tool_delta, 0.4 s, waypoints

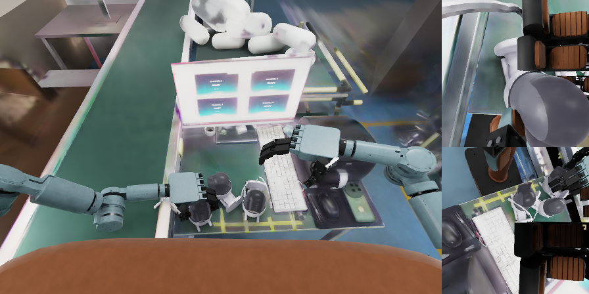R 204 533 327, 2 99 -17, 68 -14 -73, 123, tips -78 -50 122, -114 -187 106, -91 -203 100, -14 -81 60, 5 -91 52. L -90 720 284, -15 98 -14, 81 20 56, 65, tips -67 73 107, -89 155 115, -64 163 113, -12 83 61, 8 92 53. Base. Camera 803, -1 79 62, 100 1 0

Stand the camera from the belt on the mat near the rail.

R500500500500500500499t500499500i500500500m500500500r500500500l500500500 L501500500500500500538t491491508i493515497m492517497r500500500l500500499
